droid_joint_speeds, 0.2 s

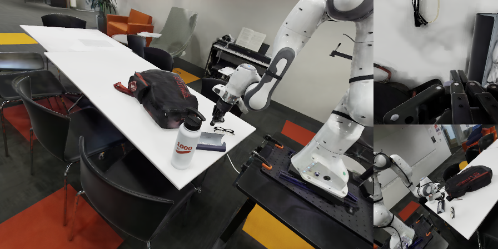R joints 4 26 -4 -146 -22 183 -24, 470 35 96, 16 -1 -99, -71 69 -12, 1. Camera 176 840 624, 40 -72 -57, -76 -61 23

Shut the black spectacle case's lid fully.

[0.20, 0.25, -0.15, 0.06, 0.02, 0.19, 0.07, 1.00]
